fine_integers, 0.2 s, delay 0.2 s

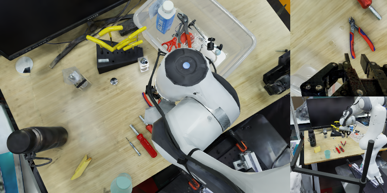R 472 34 122, 0 -2 -100, 71 71 -1, 27. Camera 433 150 746, 12 -10 -99, -59 -81 0
47185,3404,12196,11963,28977,-282,2744

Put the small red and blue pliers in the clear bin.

47425,4143,9552,10997,29462,-54,2731
